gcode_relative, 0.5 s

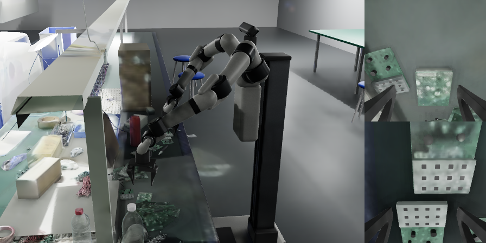R 362 -232 14, 0 2 -100, 98 17 0, 74. L 504 384 55, 2 5 -100, -98 19 -1, 72. Camera 492 1795 828, -10 -93 -34, -99 11 0

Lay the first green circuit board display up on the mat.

T1 G91 G1 X0.0 Y0.0 Z0.0 A0.0 B0.0 C0.0 S74.5
T2 G91 G1 X1.4 Y44.4 Z-9.4 A-2.5 B0.6 C0.8 S72.7
